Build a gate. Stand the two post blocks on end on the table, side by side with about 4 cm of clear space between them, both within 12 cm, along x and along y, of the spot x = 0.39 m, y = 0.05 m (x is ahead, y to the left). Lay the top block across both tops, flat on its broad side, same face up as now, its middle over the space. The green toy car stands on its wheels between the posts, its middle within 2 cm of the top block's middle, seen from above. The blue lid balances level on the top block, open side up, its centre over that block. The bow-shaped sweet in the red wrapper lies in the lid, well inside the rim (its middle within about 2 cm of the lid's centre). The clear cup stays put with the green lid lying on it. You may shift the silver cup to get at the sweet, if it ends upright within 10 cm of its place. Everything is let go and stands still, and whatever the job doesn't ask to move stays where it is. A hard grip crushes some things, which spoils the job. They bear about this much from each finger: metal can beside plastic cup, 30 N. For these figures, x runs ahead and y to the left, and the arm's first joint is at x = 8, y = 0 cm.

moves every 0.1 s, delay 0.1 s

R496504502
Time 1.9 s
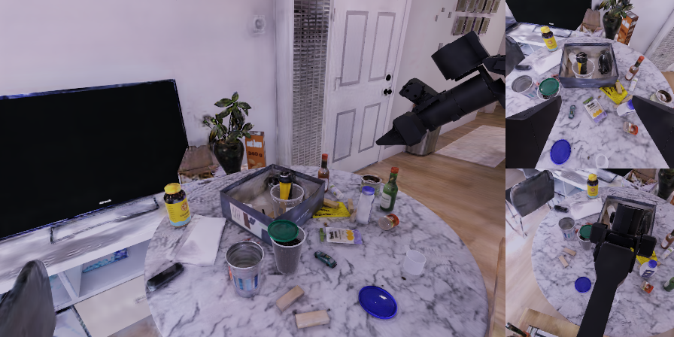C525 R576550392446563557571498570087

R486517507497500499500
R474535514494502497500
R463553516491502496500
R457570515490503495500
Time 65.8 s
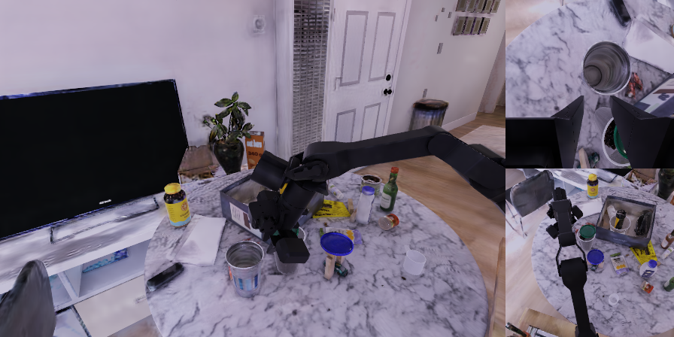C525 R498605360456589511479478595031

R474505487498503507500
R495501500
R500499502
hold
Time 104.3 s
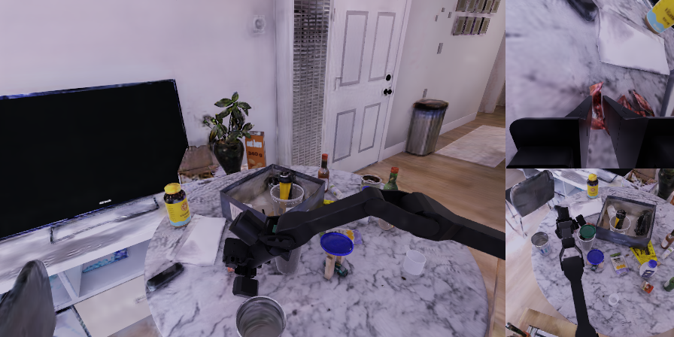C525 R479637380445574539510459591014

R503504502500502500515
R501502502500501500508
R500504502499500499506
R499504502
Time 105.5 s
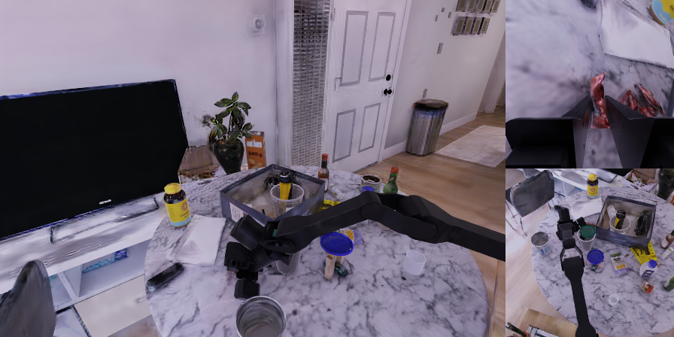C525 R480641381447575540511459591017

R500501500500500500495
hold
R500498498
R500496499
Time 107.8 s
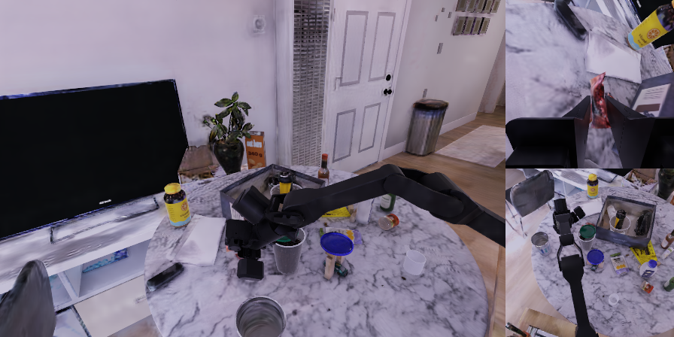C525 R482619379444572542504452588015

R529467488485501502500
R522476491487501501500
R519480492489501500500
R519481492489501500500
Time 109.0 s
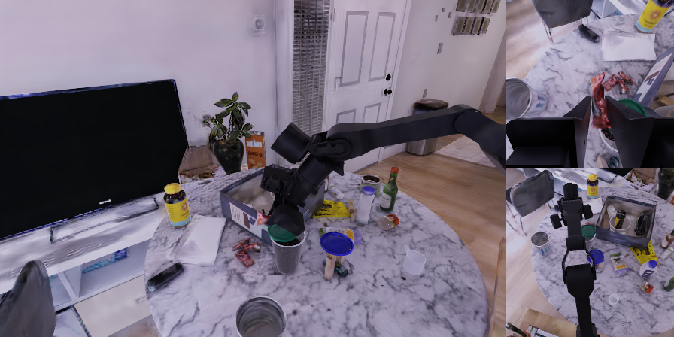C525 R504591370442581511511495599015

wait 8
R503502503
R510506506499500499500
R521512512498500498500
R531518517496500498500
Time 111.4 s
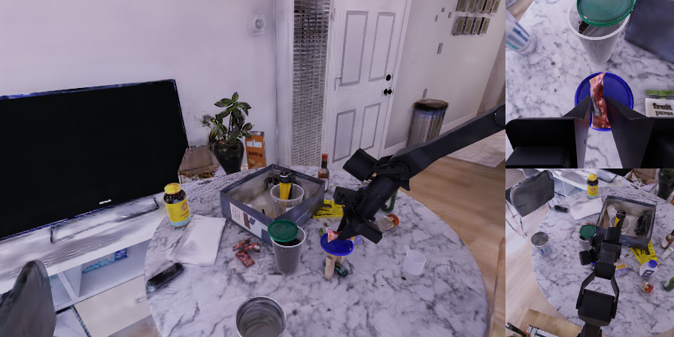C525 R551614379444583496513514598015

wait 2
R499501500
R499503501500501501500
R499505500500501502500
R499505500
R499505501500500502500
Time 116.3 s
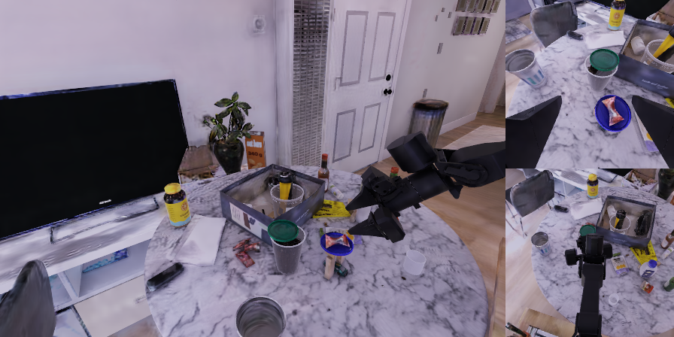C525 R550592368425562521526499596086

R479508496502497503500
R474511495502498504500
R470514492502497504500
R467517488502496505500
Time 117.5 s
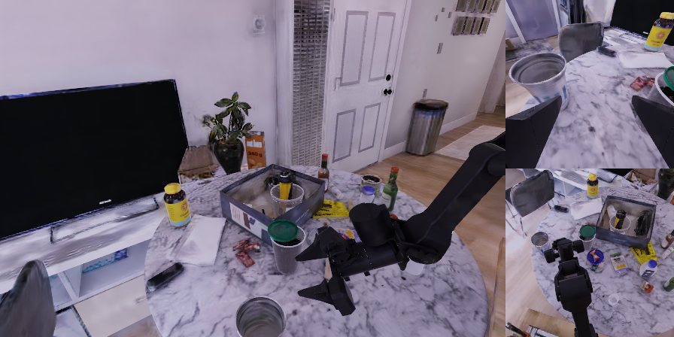C525 R517614347410543510509497600086

R488524466499495507500
R492522468499496506500
R496520471499496505500
R499516475499496505500
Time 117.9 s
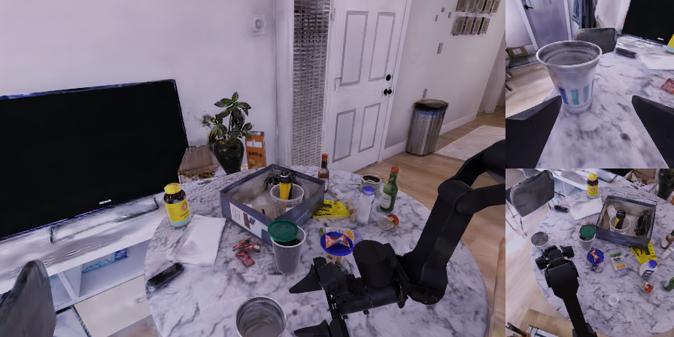C525 R513622335407536503503498600086

R500513480499497505500
R501510485499498503500
R501506491
R500502497
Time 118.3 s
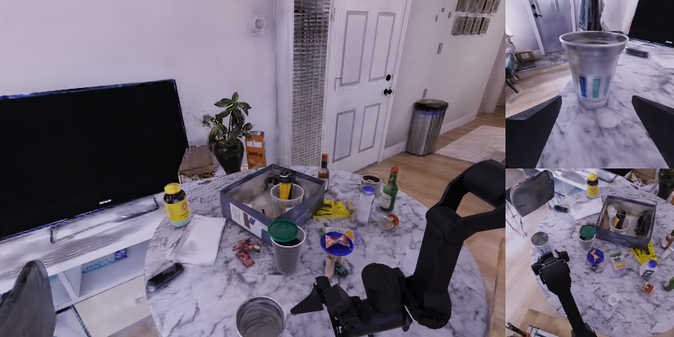C525 R513628327405530499499499600086

hold
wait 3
R493500500500500502500
R488501500500500504500
R490501500500500504500
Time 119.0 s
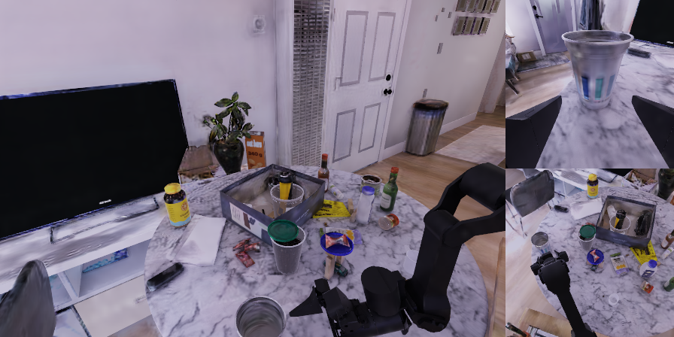C525 R511629326404528499499499600086

R489501500500500504500
R487502501500500504500
R489501500500500503500
R491502500500500503500
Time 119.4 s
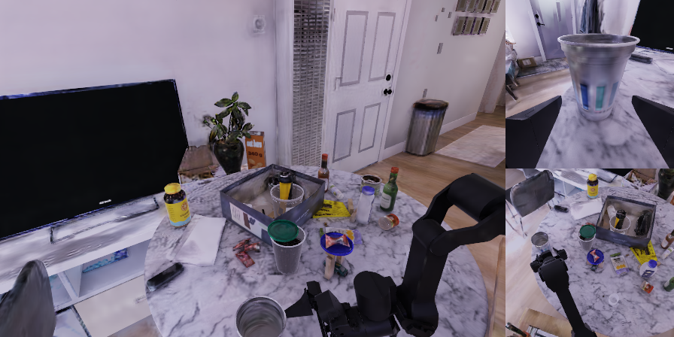C525 R507629326403523499499499600086

R490501500500500503500
R489501500500500503500
R490501500500500503500
R491500501
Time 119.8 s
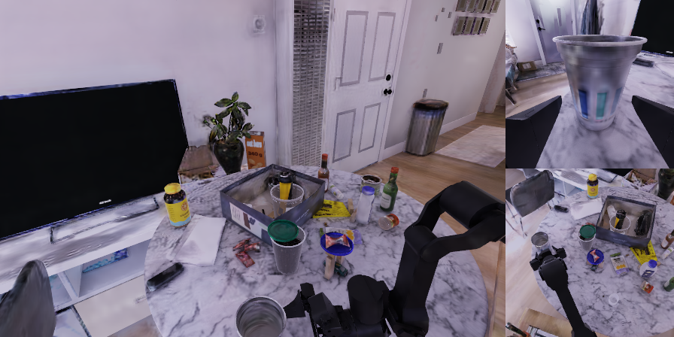C525 R503630326402519499499499600086

R493501499500500502500
R493501500500500502500
R494501500500500502500
R494500501
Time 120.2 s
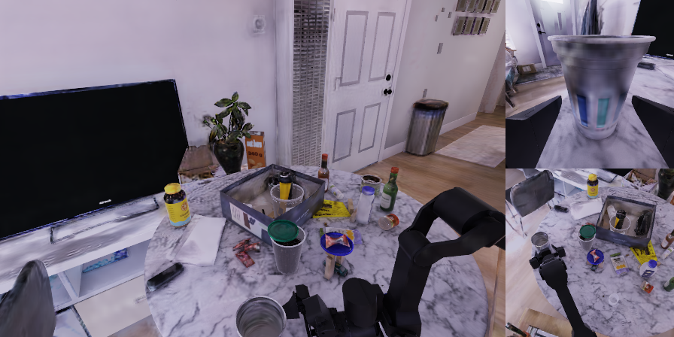C525 R500630326401516499499499600086

R495500500500500502500
R496502500
R496502500500500502500
R496500500
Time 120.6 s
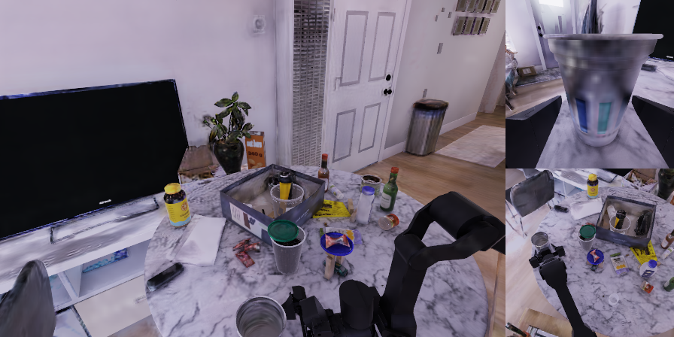C525 R498631326401514499499499600086

R496501500
R496500500500500501500
R496501500
R496501500500500502500
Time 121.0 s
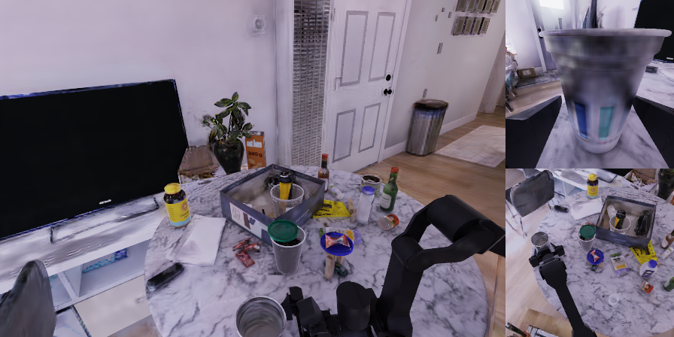C525 R496631326401512499499499600086

R496500500
R497501500
R496501500
R496500500500500501500
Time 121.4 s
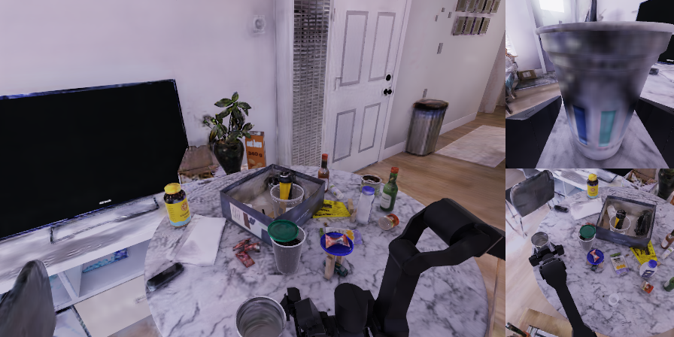C525 R495631326401510499499499600086

R498500500500500501486
R500500500500500500486
hold
hold
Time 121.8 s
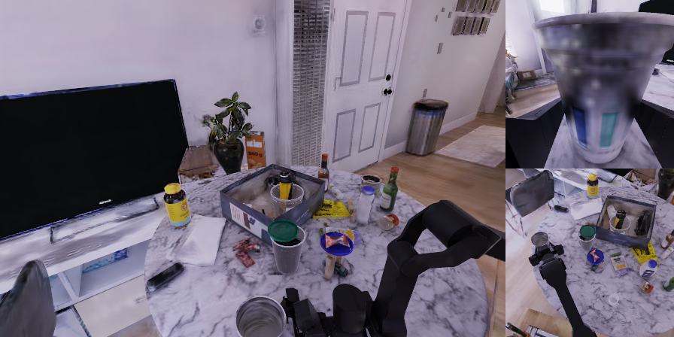C525 R494631326400510499499499600074

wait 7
R500496500
R500491499
R499484506500502501500
R497480512500504501500
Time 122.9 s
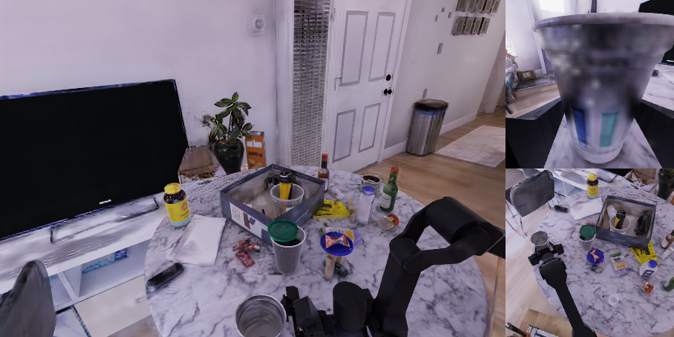C525 R494629326401510499499500600074

R497487510500503500500
R499496503
hold
hold
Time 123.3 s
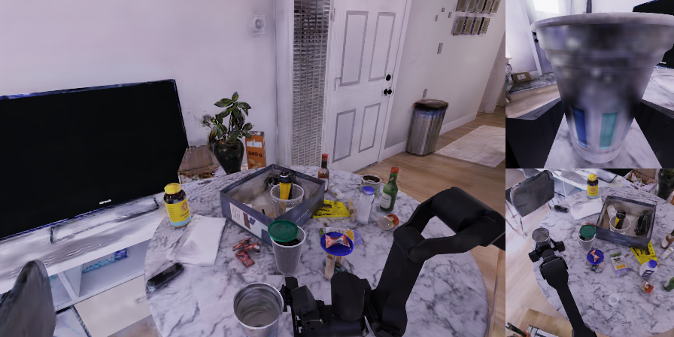C525 R493625329401510503503500600074

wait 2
R492501516500507500500
R479507552499521500500
R473509581499532501500
R482508572500529501500
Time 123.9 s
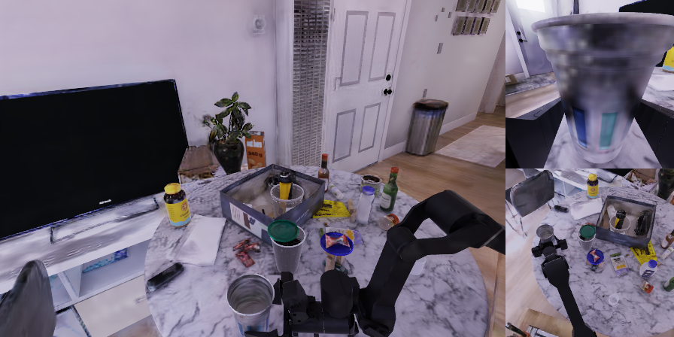C525 R488627341402510520520500598074

R493504535500514500500
R498501506
hold
hold
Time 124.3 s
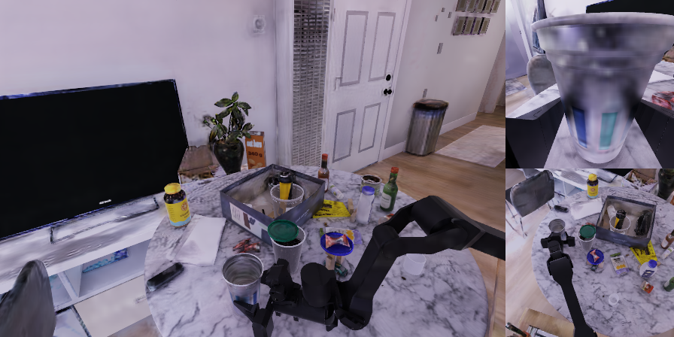C525 R484629355408510538538499592074

hold
R500501500
R500503500
R500504500
R500504500
R500505500
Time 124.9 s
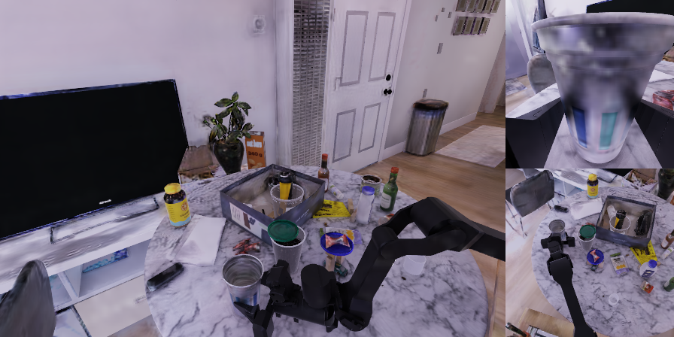C525 R485630355408510538538499593074

R500506500
R500502500
hold
hold
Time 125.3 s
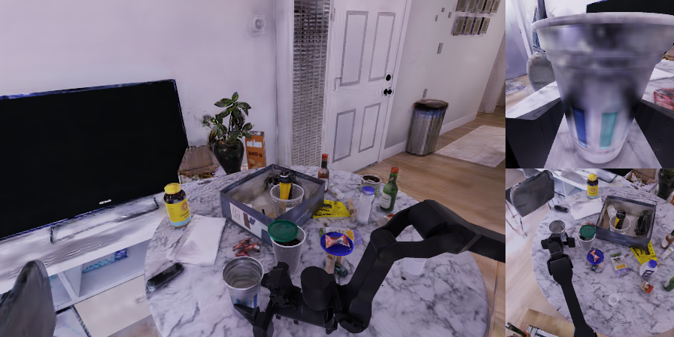C525 R485631355408510538538499593074

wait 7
R499500500500500500512
R500501500500500500512
R500500500500500500507
hold
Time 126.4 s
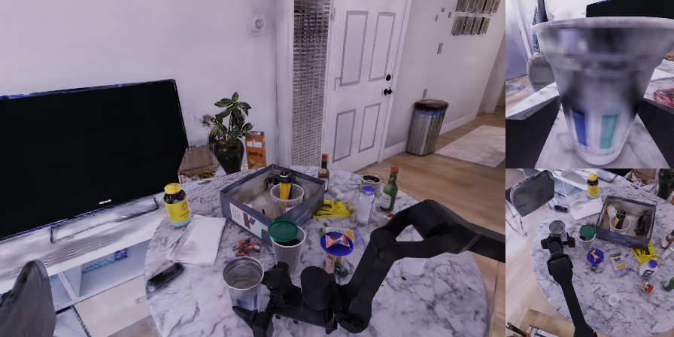C525 R484631355408510538538500593086

hold
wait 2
R505501498499500498500
R511502496499500497500
R514501494498500496500
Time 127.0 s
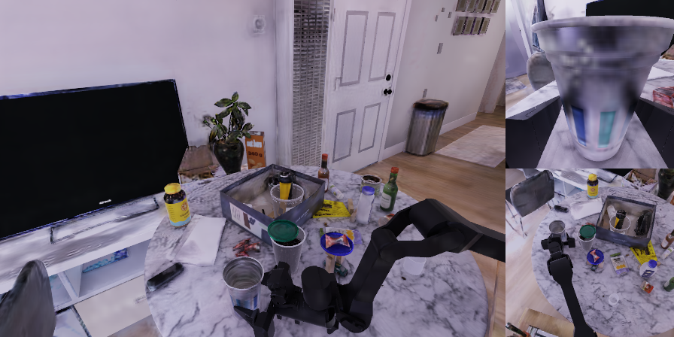C525 R486631354408512538538500592085

R514498493498500496500
R512498495498500496500
R511497494499500496500
R512496494499500496500
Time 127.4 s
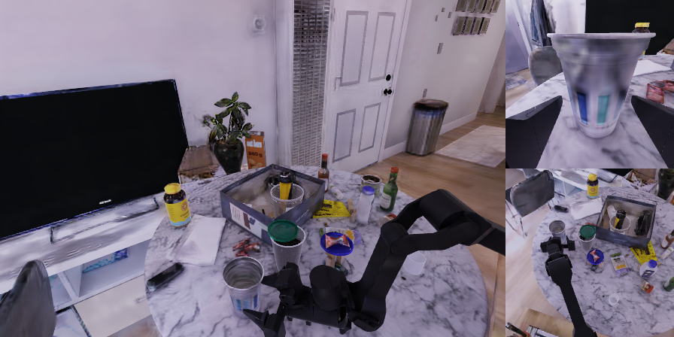C525 R491631352409517538538500592085

R513495494498500496500
R508497495499500497500
R513490495498500496500
R519483492498500494500
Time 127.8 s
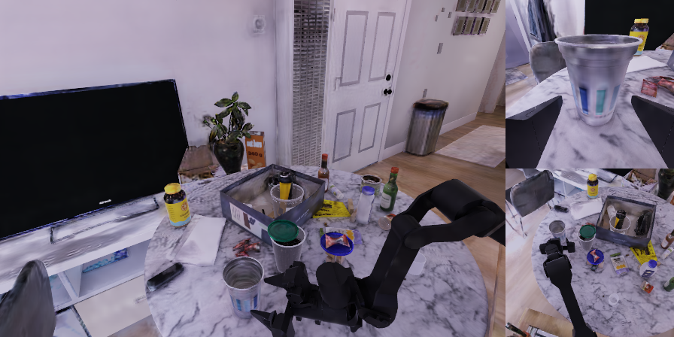C525 R496629350410523537538500592085

R525471490497500493500
R526463488497500492500
R523455490497500493500
R521450492497500494500
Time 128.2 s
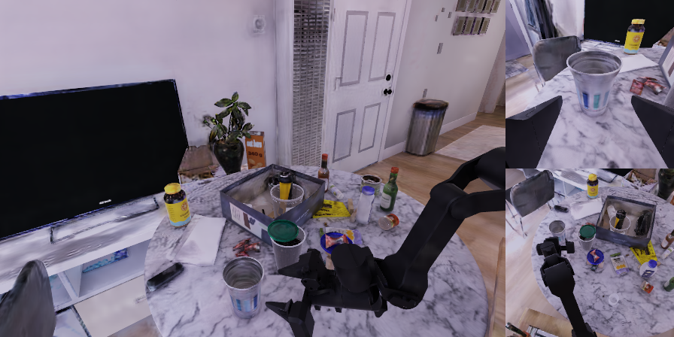C525 R504618347412531537538499592085

R512468495498499497500
R504490499
hold
hold
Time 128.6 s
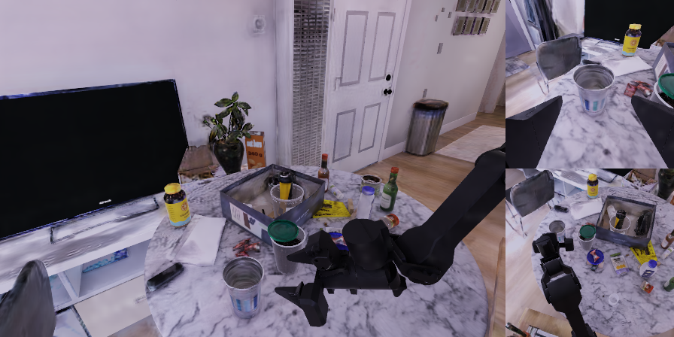C525 R509606345414537535538500592085

hold
hold
hold
hold
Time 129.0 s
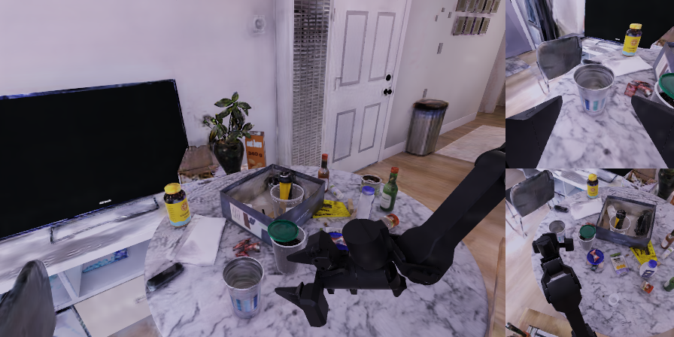C525 R509606344414537535538500593085

hold
hold
hold
hold
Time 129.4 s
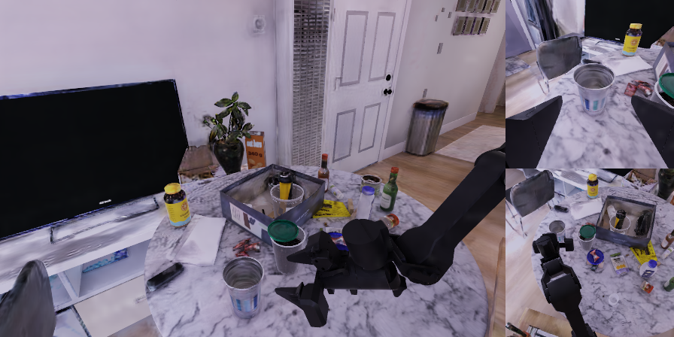C525 R509606344414537535538500593085

hold
hold
hold
hold
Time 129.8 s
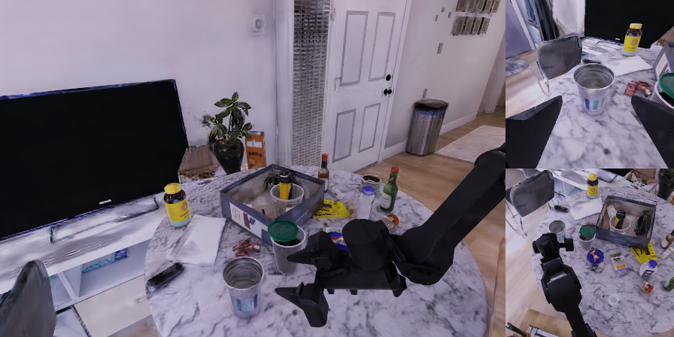C525 R509606344414537535538500593085

done
